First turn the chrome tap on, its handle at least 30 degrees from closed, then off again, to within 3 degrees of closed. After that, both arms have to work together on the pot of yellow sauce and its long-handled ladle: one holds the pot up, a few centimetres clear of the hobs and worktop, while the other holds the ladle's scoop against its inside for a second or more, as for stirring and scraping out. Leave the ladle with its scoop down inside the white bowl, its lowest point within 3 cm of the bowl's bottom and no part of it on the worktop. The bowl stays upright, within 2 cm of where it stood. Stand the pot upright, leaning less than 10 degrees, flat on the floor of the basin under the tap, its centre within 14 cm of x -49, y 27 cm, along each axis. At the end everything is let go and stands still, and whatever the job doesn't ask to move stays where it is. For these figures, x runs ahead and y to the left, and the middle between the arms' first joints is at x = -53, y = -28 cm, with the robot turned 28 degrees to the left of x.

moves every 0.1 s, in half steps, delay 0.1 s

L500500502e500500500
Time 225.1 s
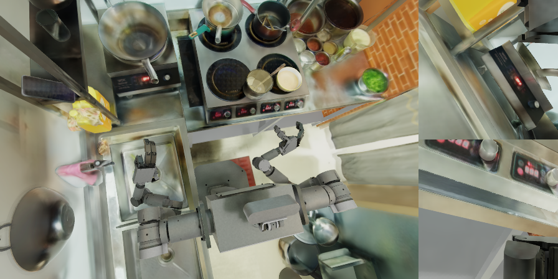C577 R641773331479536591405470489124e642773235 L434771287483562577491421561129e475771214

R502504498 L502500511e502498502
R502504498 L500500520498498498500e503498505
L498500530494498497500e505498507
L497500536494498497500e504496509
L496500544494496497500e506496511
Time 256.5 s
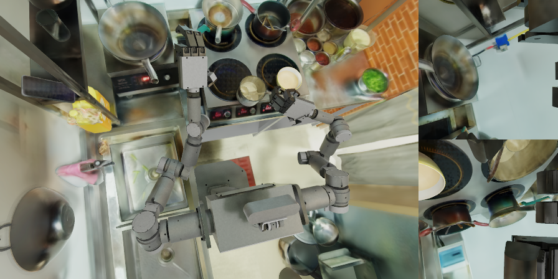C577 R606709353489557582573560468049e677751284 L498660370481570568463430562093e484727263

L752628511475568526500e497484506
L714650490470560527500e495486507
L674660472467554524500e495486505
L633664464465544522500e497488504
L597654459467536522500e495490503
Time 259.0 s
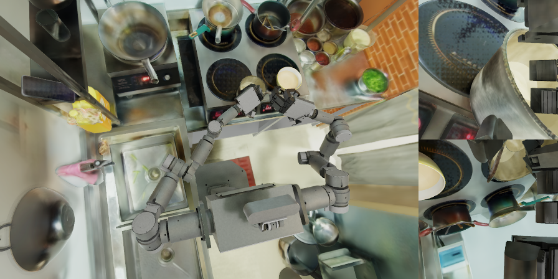C577 R606709353489557582573560468049e677751284 L571738362496595531544474586035e489726261

L500516498
L500514498
L500514500
L502512500
L502510498
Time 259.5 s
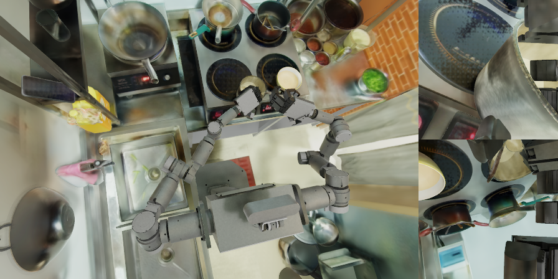C577 R606709353489557582573560468049e677751284 L571742362496595531544474586035e490727260

L500508498
L500508500
L500508500
L500508500
L500506500
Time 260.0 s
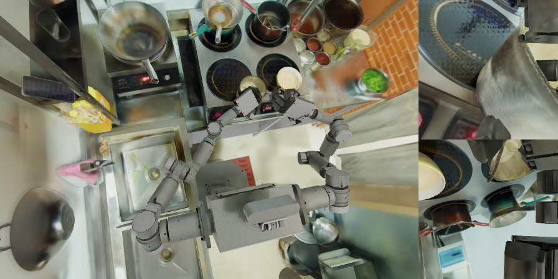C577 R606709353489557582573560468049e677751284 L571744361496595531544474586035e491728259

L500506500
L500506500
L500506500
L500504500
L500504500
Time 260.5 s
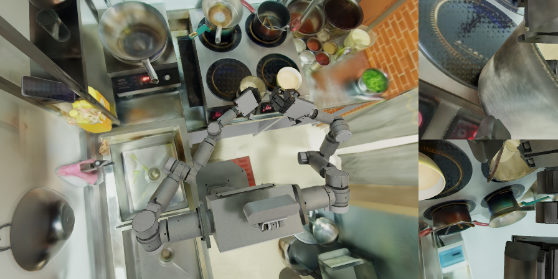C577 R606709353489557582573560468049e677751284 L571745362496595531544474586035e491728259

L500504500
L500506498
L500506498
L500506500
L500504500
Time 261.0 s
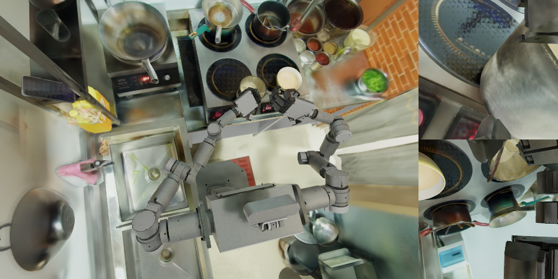C577 R606709353489557582573560468049e677751284 L571747361496595531544474586035e491728258

L500504500
L500502500500500500464
L500500500498500500464
hold
hold
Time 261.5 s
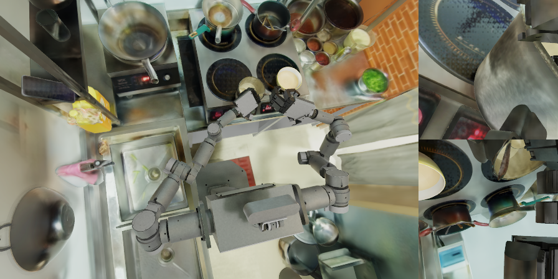C577 R606709353489557582573560468049e677751284 L572747361497595530544474586000e492728258

hold
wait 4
R497508507
R491518515
R490520519
R491520517
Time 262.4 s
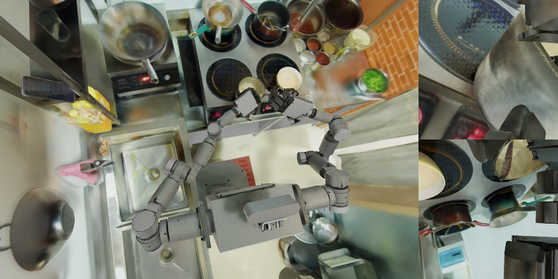C577 R605711356490557582573560468049e676752284 L572747361497595530544474586000e492728258

R489520516
R489522516500502500500
R491520517
R491518517
R493516515500502500491
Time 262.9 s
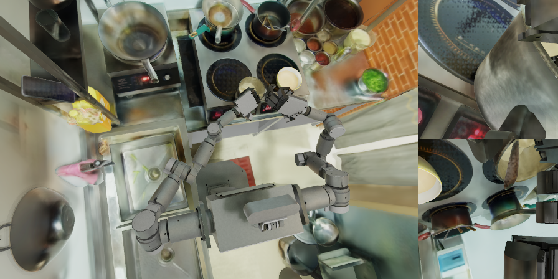C577 R603716360490556582573560467049e673753283 L572747361497595530544474586000e492728258

R493514513500502500491
R495514513500500500507
R496512511
R496510509
R496510509
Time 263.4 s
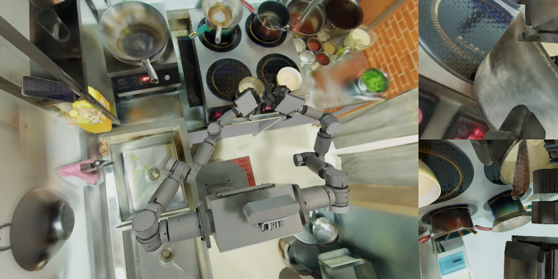C577 R601720364491556582573560467038e671754283 L572747361497595530544474586000e492728258

R496508509
R497508507
R497506506
R497506506
R497506506
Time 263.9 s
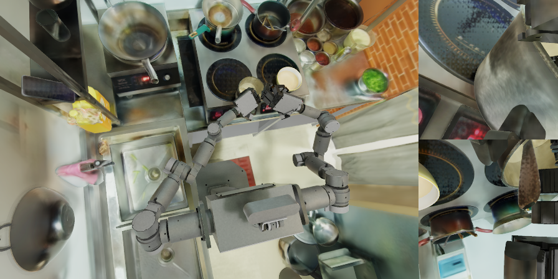C577 R601722366491557582573560466038e671754283 L572747361497595530544474586000e492728258

R499506506
R499504504
R497504504
R497504504
R499504504
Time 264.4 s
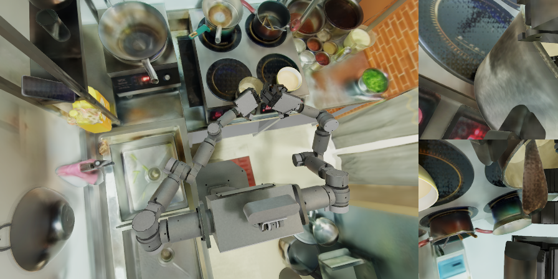C577 R600724367491557582573560466038e670754283 L572747361497595530544474586000e492728258

R499504504
R497502504
R497502504
R500504502
R500504502
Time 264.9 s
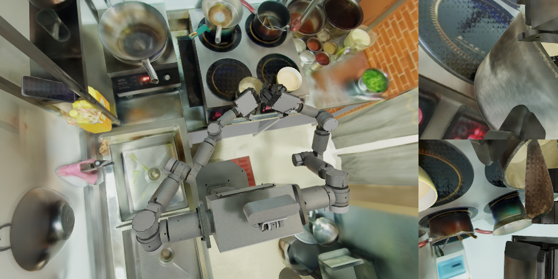C577 R600724368491557582573560467038e670754284 L572747361497595530544474586000e492728258

R499502504
R499502504
R497504504
R498504502
R500502500500500500461
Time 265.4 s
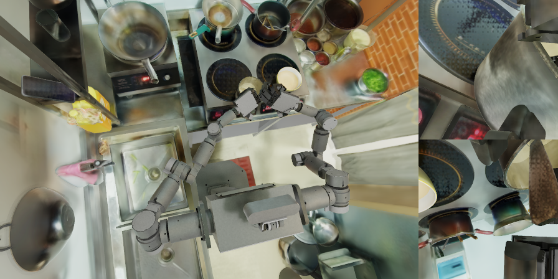C577 R599725369491557582573560466038e669754284 L572747361497595530544474586000e492728258

R500500500500500500461
hold
hold
hold
hold
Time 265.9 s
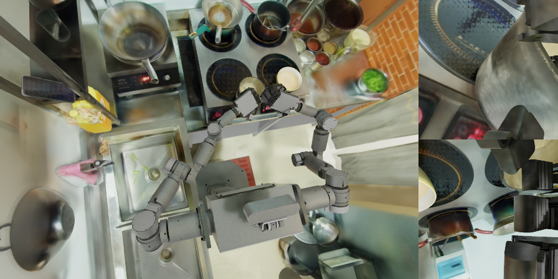C577 R599725369491556582573560467000e669754284 L572747361497595530544474586000e492728258

hold
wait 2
R500500500500500500540
R500500500500500500540
R500500500500500500532
R500500500500500500512
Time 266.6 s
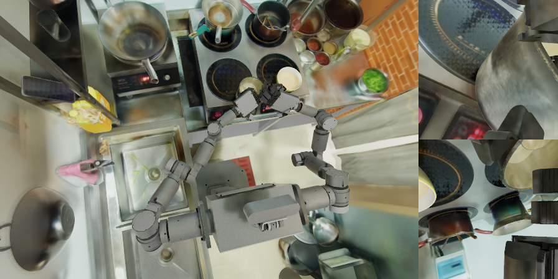C577 R599725369491556582573560467044e669754284 L572747361497595530544474586000e492728258

R500500500500500500505
hold
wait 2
R500494492498506502500
R497486481495512503500
R496482477495512503500
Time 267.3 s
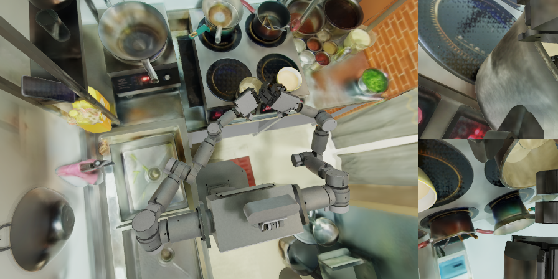C577 R599724367493558581571560464048e669755283 L572747361497595530544474586000e492728258

R498484479497512504500
R498484479497512504500
R496484477495512503500
R496484477497514504500
R498484479497514504500
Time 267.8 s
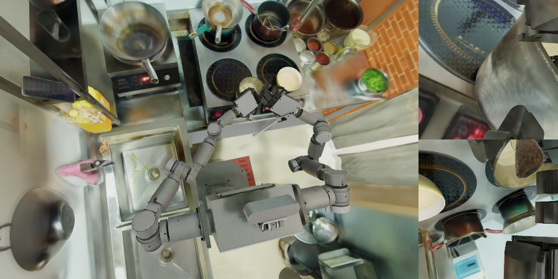C577 R598720361500561579565560454048e665759279 L572747361497595530544474586000e492728258

R498484479495512503500
R498484479495512503500
R498484479497512504500
R496484477497512504500
R496484477495512503500
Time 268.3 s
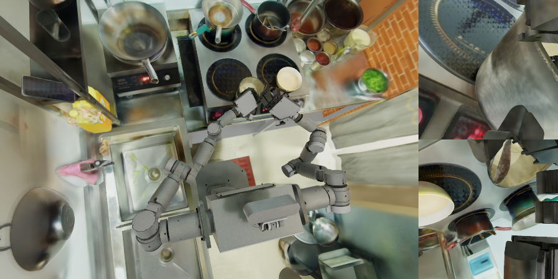C577 R597715355506564576557561444048e657762276 L572747361497595530544474586000e492728258

R498484479495514503500
R495484475497512504500
R501490486498508502500
R503492482503508494500e698420550
R502492490505506495500
